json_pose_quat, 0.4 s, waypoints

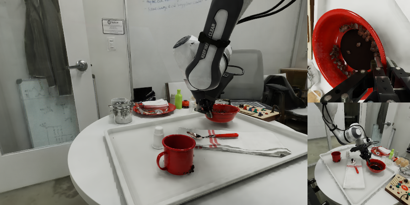R 628 -57 68, 7 -52 -85, -14 84 -53, 7. Camera 129 483 311, 85 -46 -26, -48 -88 -3
{"arm": {"position": [0.628, -0.057, 0.068], "rotation": [0.014, -0.077, 0.959, -0.273], "gripper": 0.007}}

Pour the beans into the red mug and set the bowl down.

{"arm": {"position": [0.636, -0.055, 0.054], "rotation": [0.026, -0.092, 0.956, -0.277], "gripper": 0.000}}
